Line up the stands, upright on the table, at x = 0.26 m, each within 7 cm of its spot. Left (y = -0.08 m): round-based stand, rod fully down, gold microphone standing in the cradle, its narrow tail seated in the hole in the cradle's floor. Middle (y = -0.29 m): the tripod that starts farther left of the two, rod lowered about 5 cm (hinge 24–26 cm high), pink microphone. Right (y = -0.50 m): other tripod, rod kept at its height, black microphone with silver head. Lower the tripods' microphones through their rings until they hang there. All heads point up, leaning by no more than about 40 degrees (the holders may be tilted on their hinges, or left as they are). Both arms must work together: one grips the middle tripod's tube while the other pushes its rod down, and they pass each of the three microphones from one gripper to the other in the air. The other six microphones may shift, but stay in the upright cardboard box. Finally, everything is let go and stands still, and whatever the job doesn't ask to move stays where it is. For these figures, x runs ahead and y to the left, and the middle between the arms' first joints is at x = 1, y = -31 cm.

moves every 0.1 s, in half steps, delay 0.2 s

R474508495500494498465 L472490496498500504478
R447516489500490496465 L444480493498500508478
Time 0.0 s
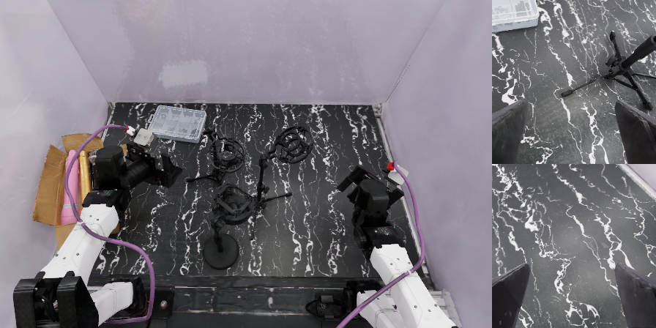C559 R591690349542537583583522449086 L444684362547540579588483456087

R425524482502486494476 L418470491497502512484
R449516483504494494500 L434460496501506510500
R457510479506498494500 L442454491501510512500
R455504481510498495500 L447458483497514512500
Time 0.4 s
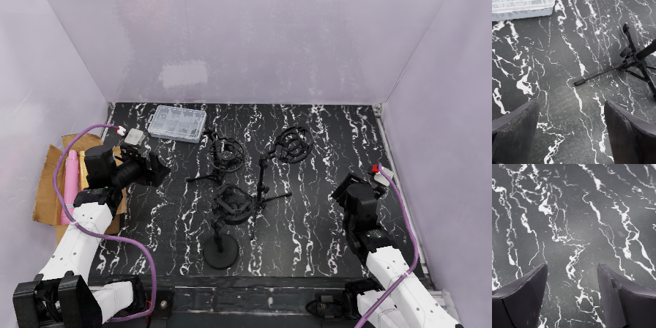C559 R581693348533538587589519458051 L435684362543544579590484460065

R439508476510492493500 L431456478495512514500
R457506481510496497500 L449462483497510512500
R461502480512498497500 L464460472497512512500
R455500477514496497500 L476456463495512514500
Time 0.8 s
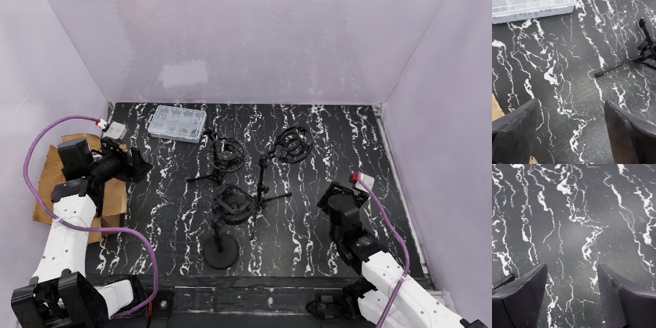C559 R570697344526536589593515466051 L424678361540547578591489460065

R438504470516490497500 L464440458495508516500
R457500479514494499500 L474448468497508512500
R463498478514496499500 L496448462495504510500
R459498474514494499500 L517448453493502510500
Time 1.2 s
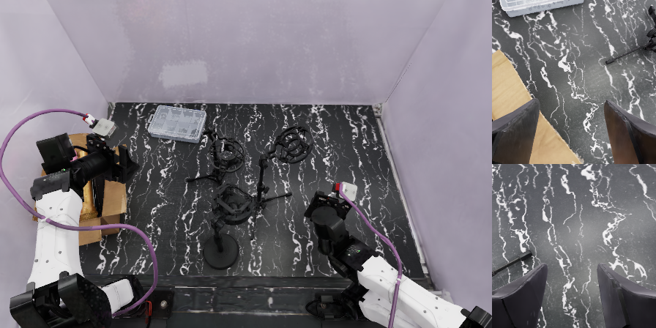C559 R559699340518533593596513477051 L418671357537552577591495459065

R440504462514486497500 L523432447493496512500
R436508456514482499500 L533414444499490516500
R442504457516484499500 L543412442499486514500
R444506457516484499500 L547422441495482512500
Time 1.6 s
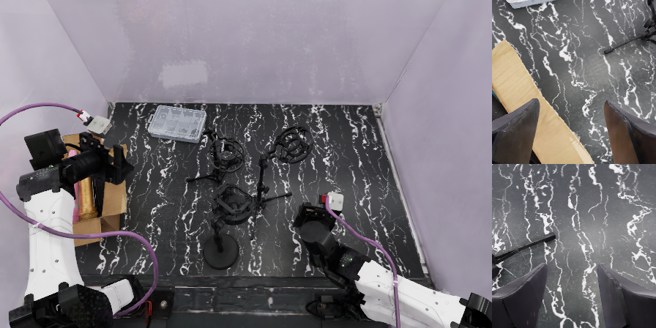C559 R550700334507529596599513488051 L419665352534557575591498460065

R466500472512494501500 L529448456494482506500
R463500474512494503500 L526456457492478504500
R458498470512490503500 L531458456490474501500
R440502456514482503500 L545444451492474502500
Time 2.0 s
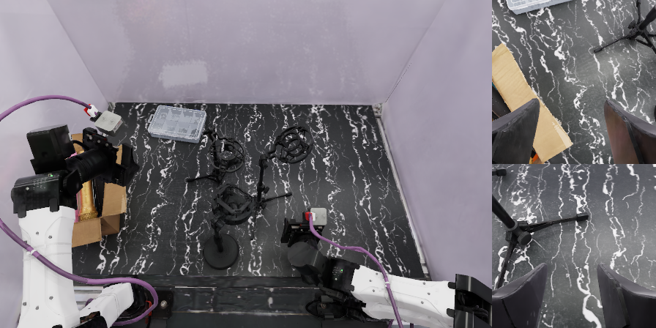C559 R539702327494525597599510503051 L427654345528558576592505462065

R460502468512488503500 L532446460498478500500
R462500470512490503500 L526452459498474498500
R458498470512488503500 L530462458494472498500
R442498459514482501500 L551456453492476496500
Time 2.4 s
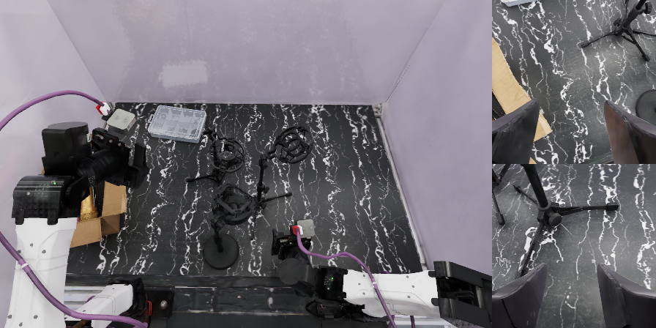C559 R530704320483522596598509516051 L435648339524562575594505466065

R458498470510488501500 L536462466496480496500
R460500472510488501500 L528470470494474496500
R456496467512486501500 L532480470492474496500
R440496458512480503500 L556472463492478496500
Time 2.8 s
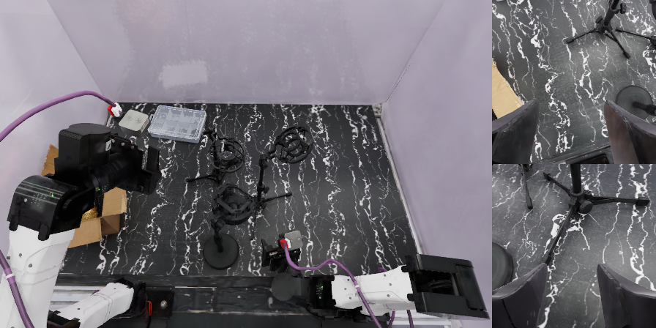C559 R521707314472519594596507527051 L445643333522564574595503469065

R454496467510484501500 L536474474496480496500
R452490469510486505500 L503482486500476496500
R442488465510482507500 L478490499502476498500
R430494456510478503500 L480488501504484498500
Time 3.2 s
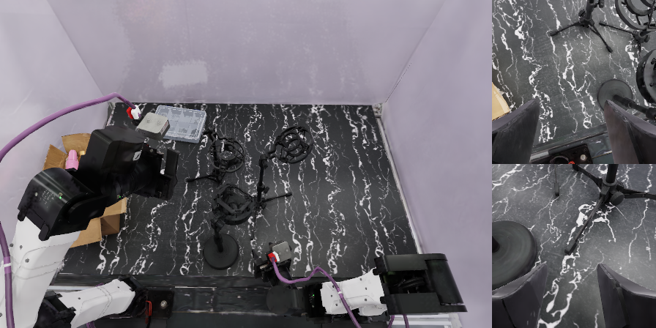C559 R513709308462517591592503538051 L455640328521567571596501470065

R440490466510482505500 L486488501504490498500
R442480471507484510500 L488486501504492498500
R447478473505486510500 L490486499504494498500
R448482471506484508500 L494488500504496498500
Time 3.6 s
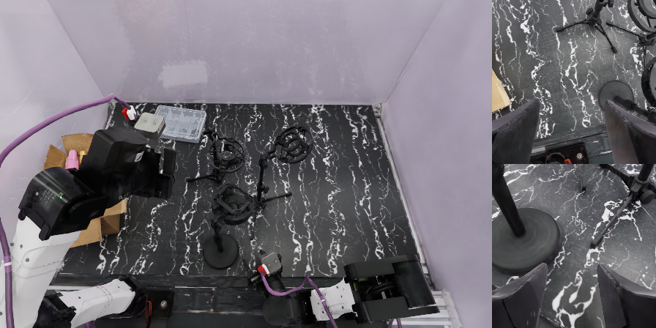C559 R506712302453515587588499547051 L453641328516568572597501477065

R451484473504486506500 L496492500
R459488478504488506500
R465488480504490504500
R467488482504490504500
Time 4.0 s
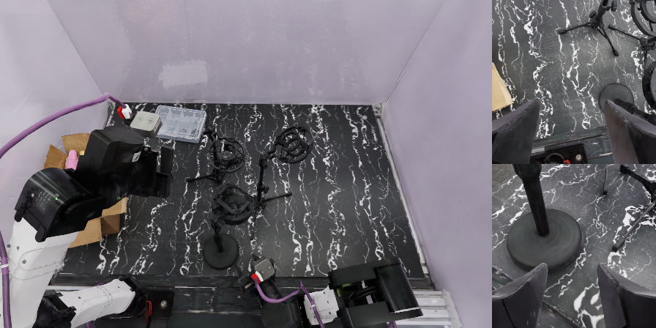C559 R501712298447513584585499553051 L452639328515566573598501479065

R469488482502492504500
R469488484502492504500
R471490484502492504500
R477492487502494502500
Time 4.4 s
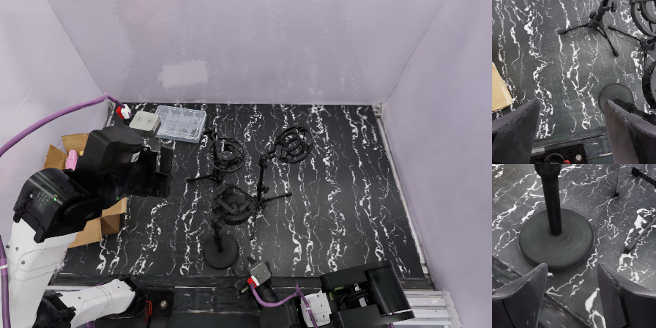C559 R498711296444512582583499556051 L452639328515566573598501479065

R482492491502494502500
R484490493
R486490495
R488490495
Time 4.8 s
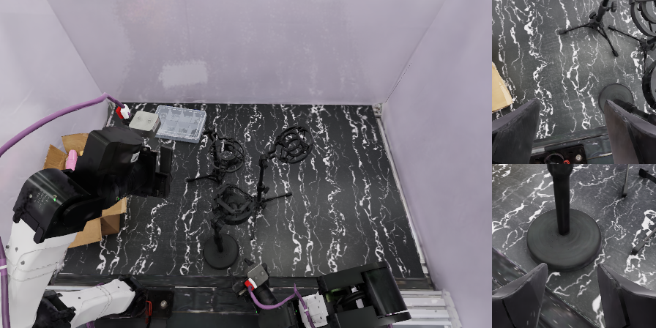C559 R496712295442511581581498558051 L452639328515566574598501479065

R488492495
R490492497
R492494498
R496498498
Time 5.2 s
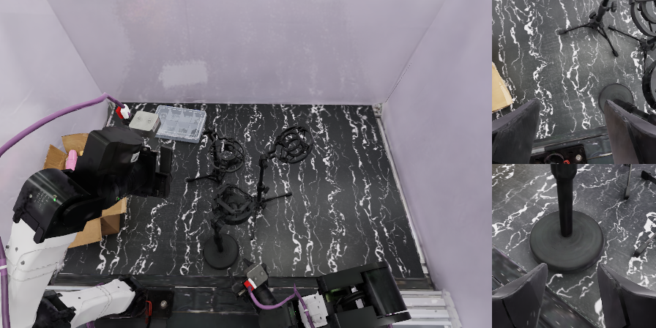C559 R495711295441511580581499559051 L452639328515566574598501479065

hold
hold
hold
hold
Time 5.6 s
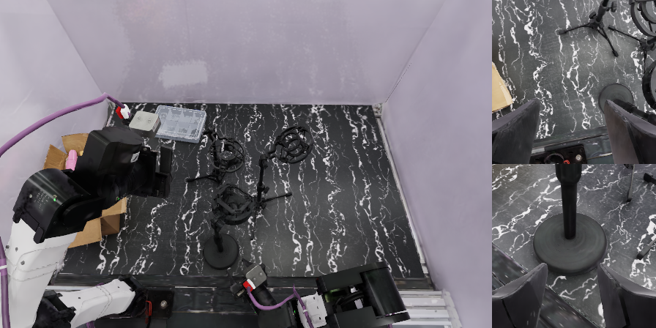C559 R495710295441510580580499559051 L452639328515566574598501479065

R481502523
R463504544
R455504553
R461504556
R465502544
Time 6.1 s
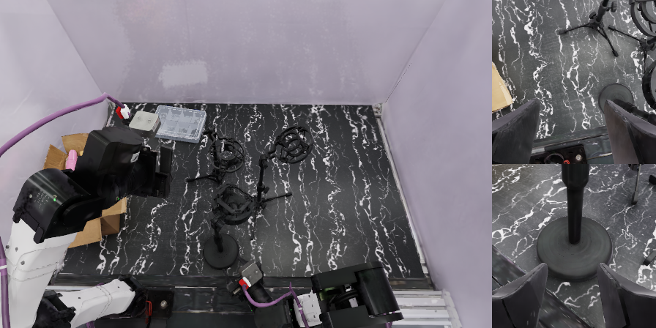C559 R491711297441510580580499560051 L452639328515566574598501479065

R470502536
R476502533
R482502529
R487500525
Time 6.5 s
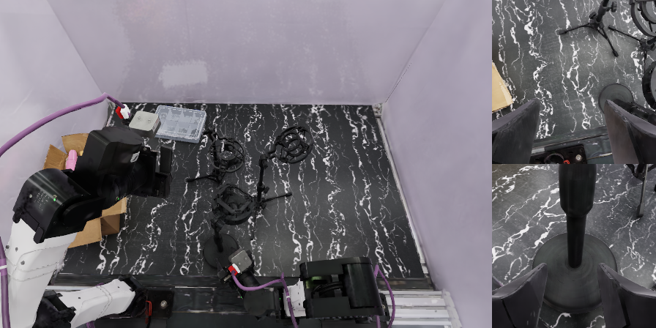C559 R486712304441511580580499560051 L452639328515566574598501479065

R489500525
R489498525
R491500525
R491500525
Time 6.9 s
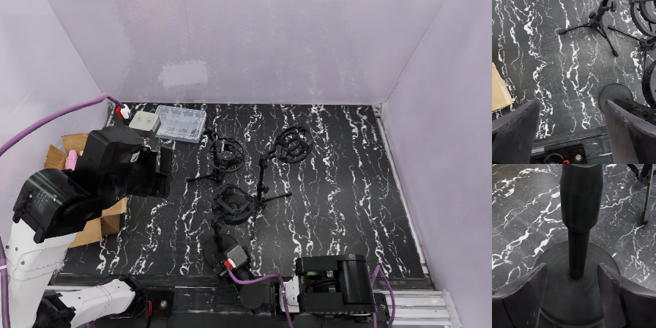C559 R483712306440511579580499560051 L452639328515566573598501479065

R495500520
R499500516
R503500512
R503498512
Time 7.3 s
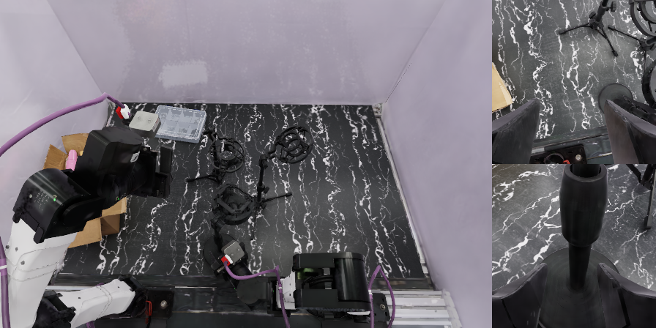C559 R481713308440511579580499560051 L452639328515566573598501479065

R503498512
R503498512
R503498510
R502498506
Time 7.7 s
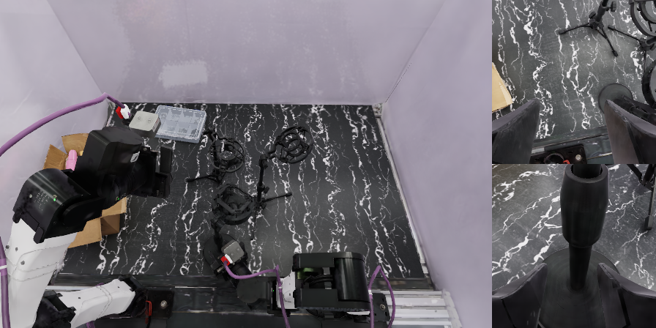C559 R481713309440511579580499560051 L452639328515566573598501479065

hold
hold
hold
R502500502500500500478
R504500502500500500478
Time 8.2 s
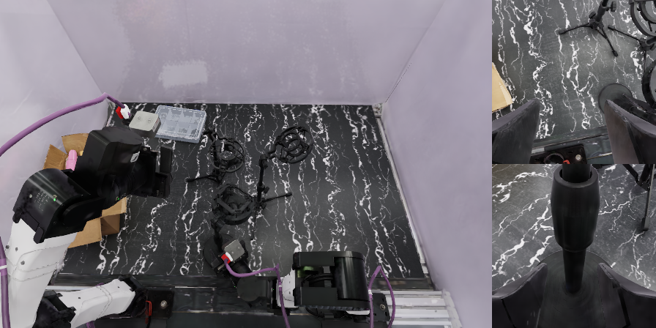C559 R482713310441511580580499560051 L452639328515566573598501479065

R504500502500500500460
R504500500500500500469
R502500500500500500478
R502500500500500500484
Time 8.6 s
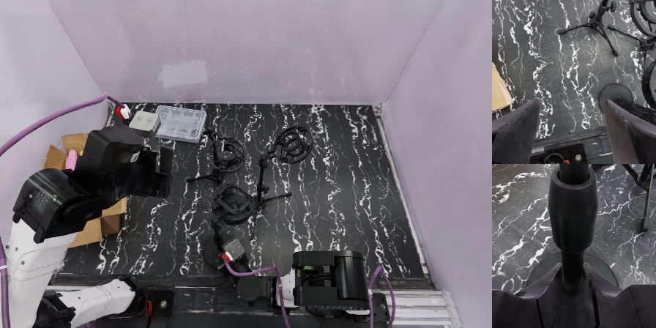C559 R482712310441511580580499560019 L452639328515566573598501479065

R502500500500500500484
R502500500500500500484
R496468500502500508490
R490436499501502516490
R470416498503498520490
R450396497503494524490
R420392505504484530490
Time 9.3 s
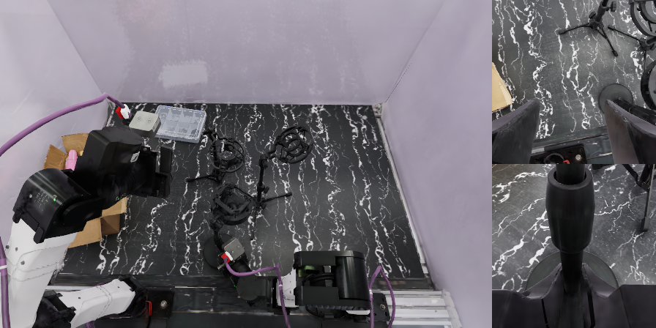C559 R482712310441512580580498560017 L452639328515566573598501479065

R397390514504478532490
R407398517504478532490
R408408525506476528490
R406420529508470527490
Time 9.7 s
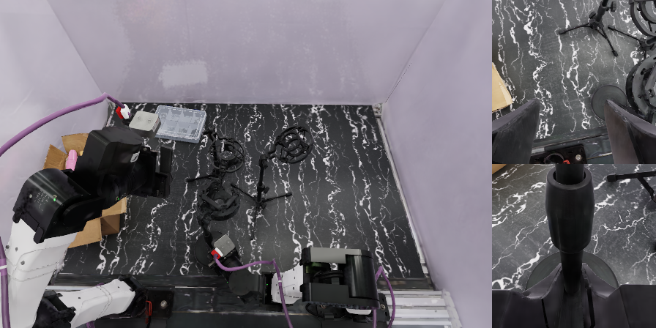C559 R474707311435511576576499565017 L452639328515566573598501479065

R404428533509470525490
R404426541511468525490
R403418545512466527490
R405410543512466529490
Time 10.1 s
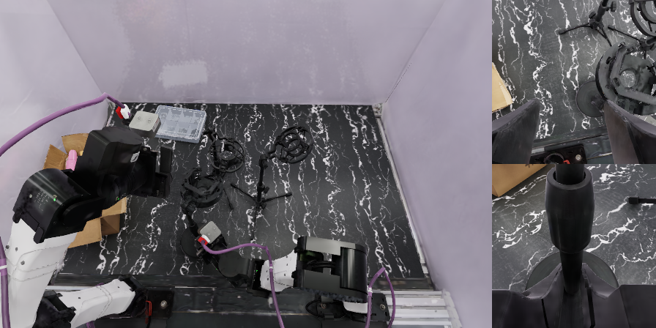C559 R464706317428511568569500573017 L452639328515566573598501479065

R409408549514464529490
R413410553516462529490
R428408540516468531490
R440420529514474531490
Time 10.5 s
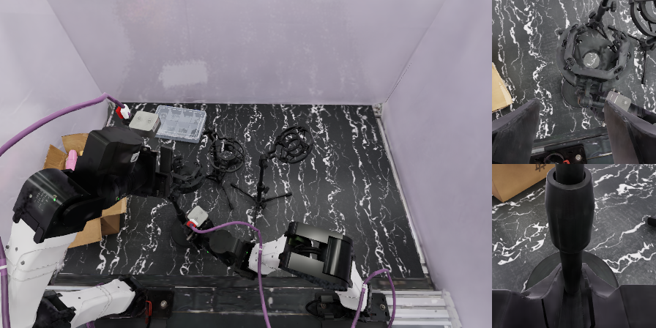C559 R454707326419512558558500581017 L452639328515566573598501479065

R451426517514478531490
R456436503514482529490
R462440504514488527490
R474452500511492521490
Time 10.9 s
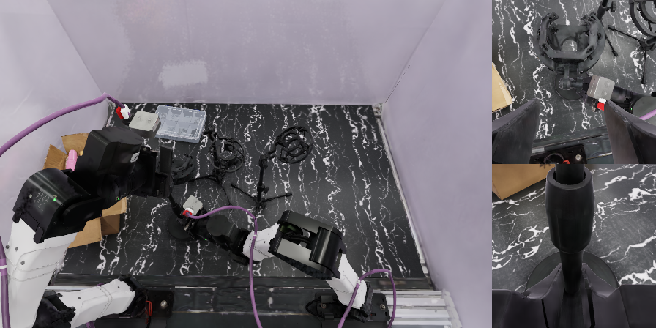C559 R449712331414514549549500587017 L452639328515566573598501479065

R480470499507494514490
R486488497504496508490
R490508497500496502490
R490506497500496500514
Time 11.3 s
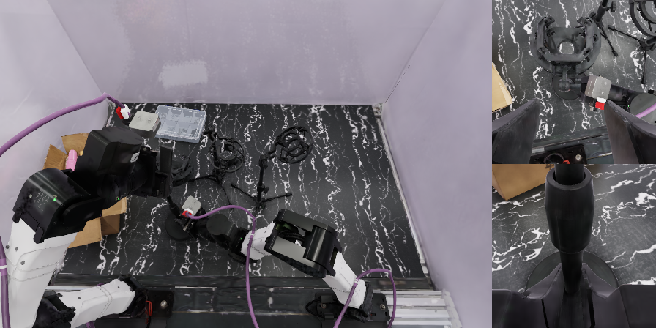C559 R448712331412512547547500588017 L452639328515566573598501479065

R490506497500496500514
R490506495500496500513
R492504498
R492500500
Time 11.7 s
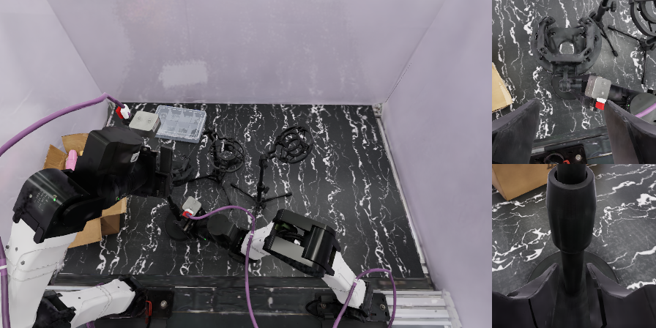C559 R448713331412511546546500589029 L452639328515566573598501479065

R492498500
R494500500
R525498487498502500508
R554496475498502500508
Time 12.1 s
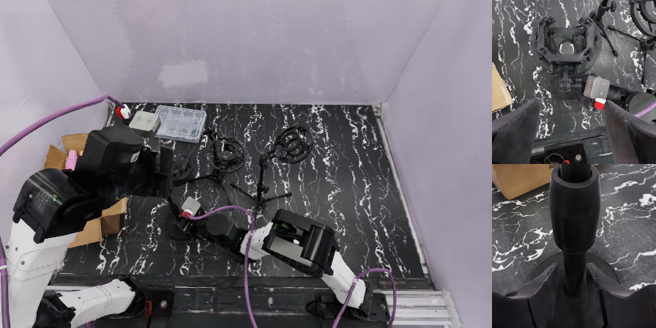C559 R447713331411511545545500589029 L452639328515566573598501479065

R560494473498502500506
R573472478500508502515
R575442488504514508514
R577438492503516510510
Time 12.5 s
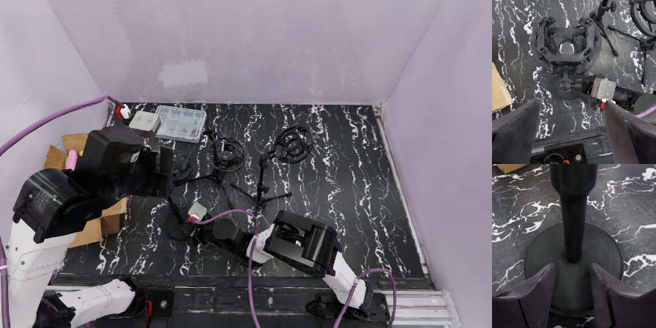C559 R454719328412517545545500589039 L452639328515566573598501479065

R584442503502522508500
R590452511500526506500
R603462516498530504500
R579470515498524504500
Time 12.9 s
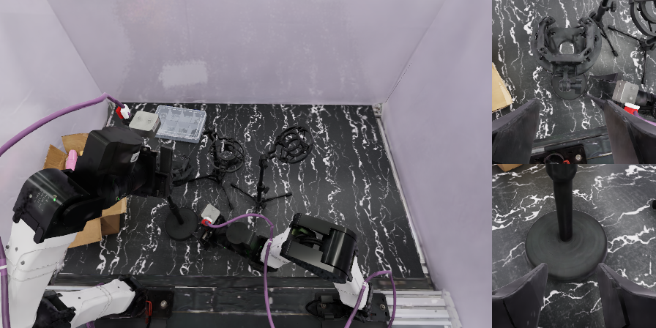C559 R464714325414516549549499587051 L452639328515566573598501479065

R579472513496526504500
R584478511494526502500
R604482510492530500500
R584484511494526502500
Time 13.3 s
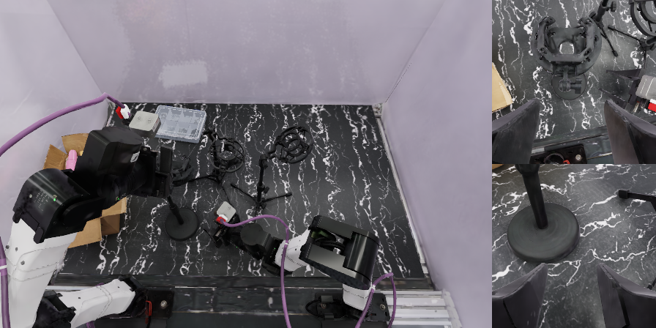C559 R474710327419516556556499583051 L452639328515566573598501479065

R586488511492526500500
R592498507490526495500
R610500506488530493500
R588498505492526498500
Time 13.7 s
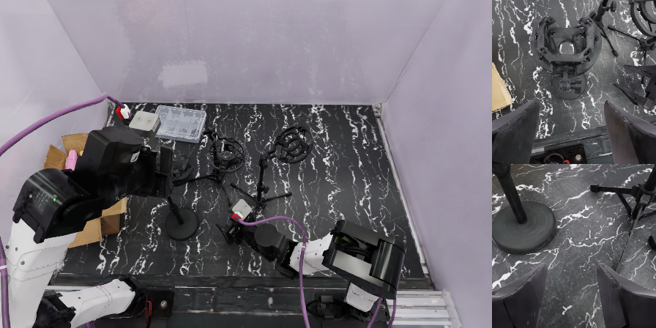C559 R486706329425516564565499576051 L452639328515566573598501479065

R588502505490526495500
R594514503488526493500
R608516504486528491500
R590510501490524493500
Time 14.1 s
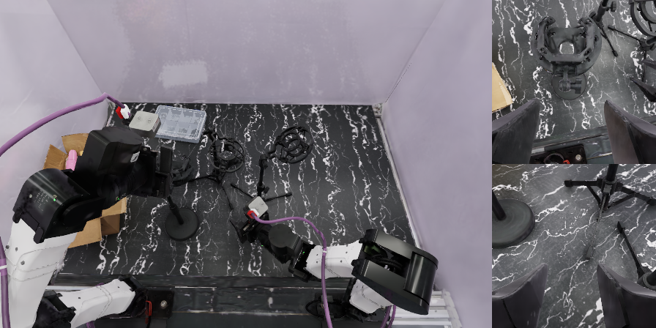C559 R497702330432517571572500569051 L452639328515566573598501479065

R578516500490522493500
R568528496488520491500
R570532496487518489500
R564526496488518491500
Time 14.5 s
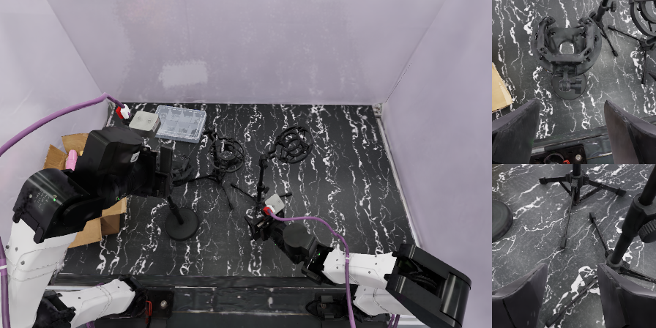C559 R508699331439518577578500562051 L452639328515566573598501479065

R556524497490516493500
R548528495490514493500
R546532495488512493500
R544530495490512495500
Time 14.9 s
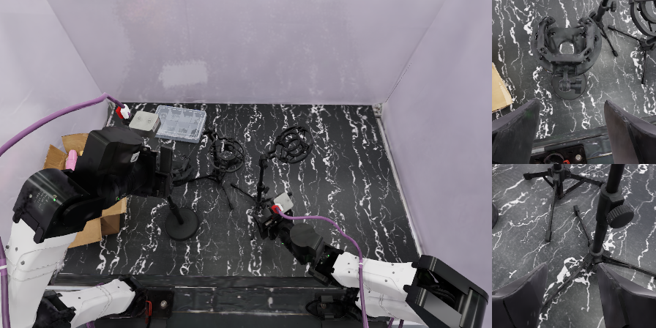C559 R514699332443520580582500558051 L452639328515566573598501479065

R542526494492512496500
R539526492492512496500
R534526494492510496500
R530524494492510498500
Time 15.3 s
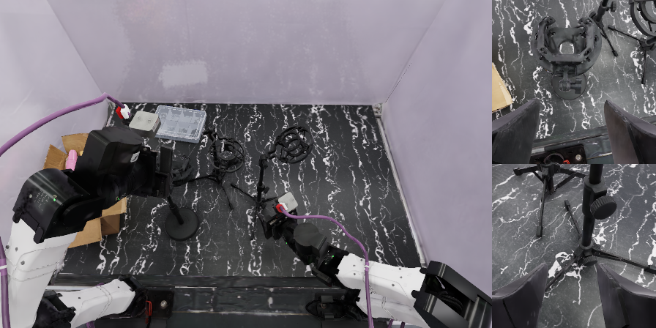C559 R517699332446522581583499556051 L452639328515566573598501479065

R526526494492508498500
R522528493492508498500
R522526493492506498500
R522526493492508498500
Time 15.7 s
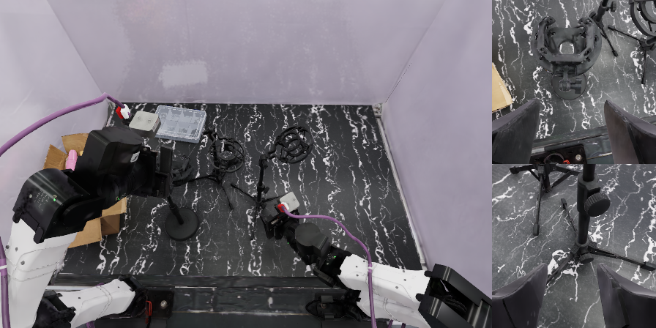C559 R518699332447522582584499555051 L452639328515566573598501479065

R518522495494506498500
R510512497
R504504498
hold
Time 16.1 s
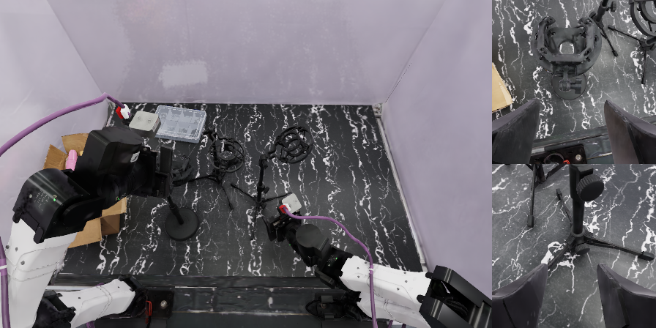C559 R521702331449525582585500553051 L452639328515566573598501479065

hold
hold
hold
hold
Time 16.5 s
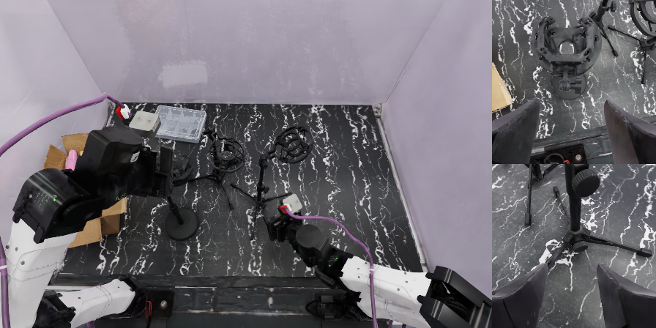C559 R521702331450526583586500552051 L452639328515566573598501479065

R487504525 L500520504488500501500
R473510553500496500500 L500538506478502505500
R466508564 L500546506474502506500
R450494573506490506500 L504558500463506508500
R438472573511486511500 L504566496457508510500
R433458576517488515500 L500572494455508509500
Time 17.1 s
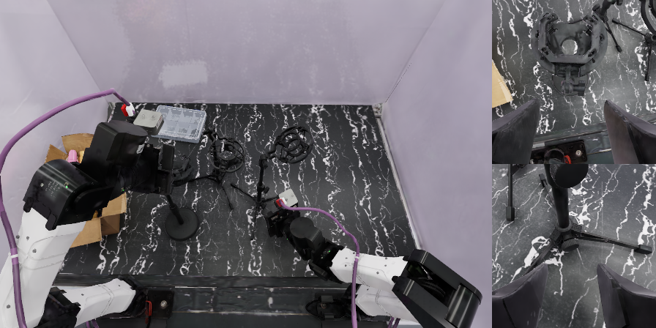C559 R522710337454533582587498549051 L452643330513572568598501480065

R438464569515490511500 L500570494457508508500
R453468547514490509500 L501552488468508504500
R466466532514492509500 L501548486474508502500
R477464523514492507500 L503546486480506503500
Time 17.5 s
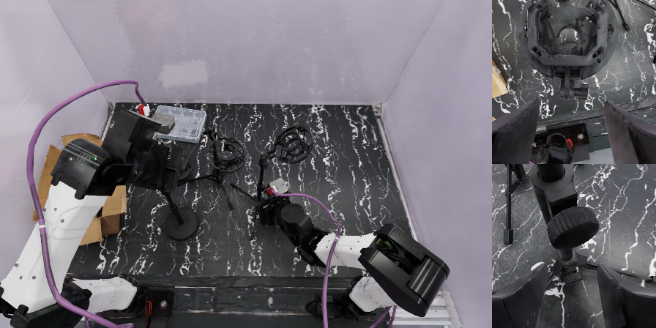C559 R515711346452532582586500551051 L452652332511584554598501479065

R479468519512494507500 L501550488480504503500
R481472517510494505500 L500540492484504503500
R483474517510496505500 L502534496490502501500
R483474517510496505500 L504530500492502502500
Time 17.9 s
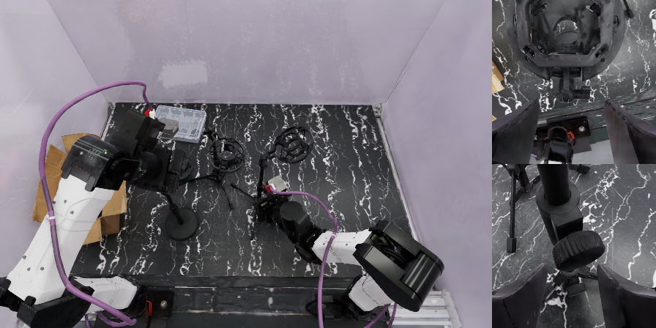C559 R514710347450530581585501552051 L452657331510588547597501477065

R485476515508496502500 L504532500494502500500
R489484509506496502500 L504528502
R496492504 L504528502
L504520500
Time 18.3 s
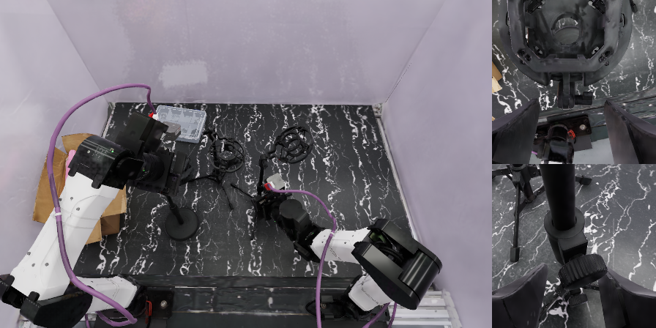C559 R512707349449526582585501553051 L452660331510589544597501476065

R500504498 L504512498
R502506498 L502506496
R502506498 L500504494
R502504498 L500504492
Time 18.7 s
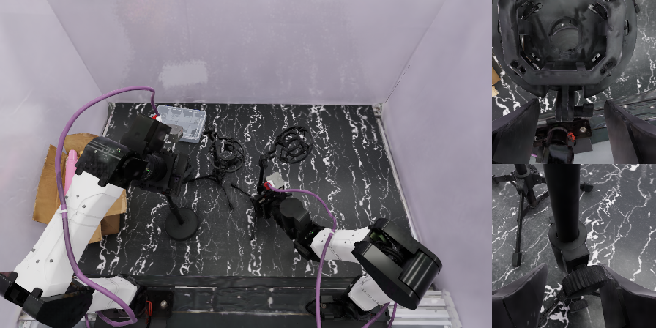C559 R512706349447525581584500554051 L452663332510590543597501476065

R502504498 L500504492
L500504492
L500502496
R502504498
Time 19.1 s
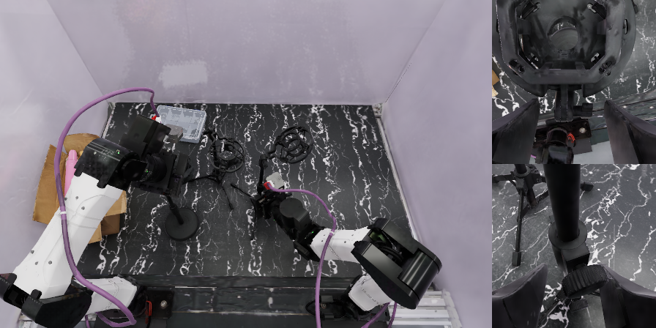C559 R512706349447525581584500554051 L452663331510589544597501476065

R502504498
R502504498
hold
R502504498
hold
R500502498500502500478 L500502500500500502487
R498502496500502500478 L502502500500500502487
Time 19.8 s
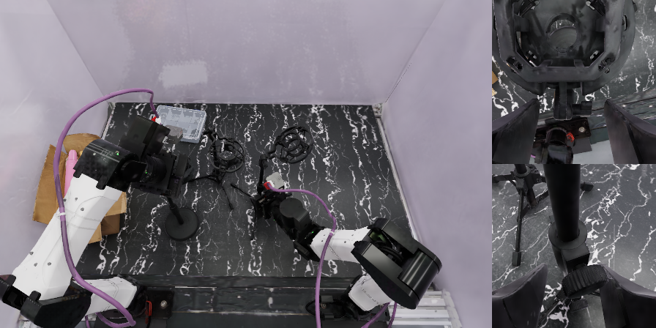C559 R512706349447525581584500554051 L452663331511589543597500476065

R498502496498500500460 L502502500500500502460
R498502496500500500469 L504502498500500500460
R498502496500500500479 L504502498500500500460
R500504496500500498487 L504502498500500500466
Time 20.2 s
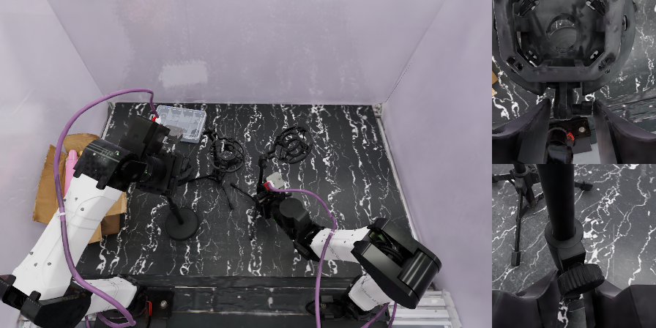C559 R511706349447525581584501554017 L452663331511589543597500476039

R500504496500500498487 L504502498500500500466
R500504498500502498487 L504500498500500500466
R500474502504500502490 L497516488490500505490
R502442506508500504490 L491532477479500509490
R500438506508500506490 L491534475477500509490
R516424501512492507490 L486548463469500514490
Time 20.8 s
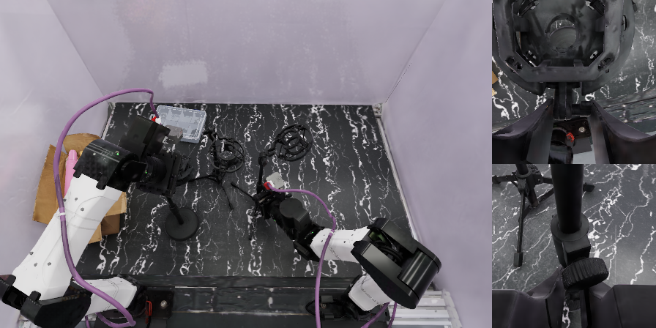C559 R511706349447525581584501554013 L452663331511589543597500476036

R530412502515484511490 L481564451459500518490
R554416497517474511490 L481578449459500518490
R567430486518466509490 L481592449459500518490
R558450475514460505490 L479592449461500516490
